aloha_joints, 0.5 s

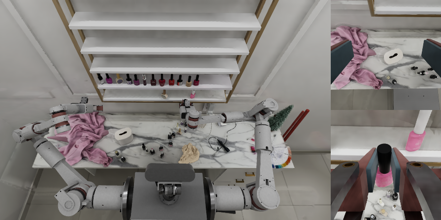R joints 4 78 13 -113 39 106 86, 556 -109 441, 86 1 -51, 2 -100 1, 15. L joints -26 44 -37 -118 -100 118 -74, 425 390 559, 57 -3 -82, 0 -100 3, 78. Camera -114 18 1359, 55 0 -83, 0 -100 1
[-0.452, 0.762, -0.646, -2.058, -1.741, 2.066, -1.284, 1.00, 0.078, 1.363, 0.219, -1.979, 0.675, 1.846, 1.504, 0.20]

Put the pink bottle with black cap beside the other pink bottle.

[-0.452, 0.762, -0.646, -2.058, -1.741, 2.066, -1.284, 1.00, 0.107, 1.324, 0.259, -1.989, 0.707, 1.850, 1.480, 0.00]
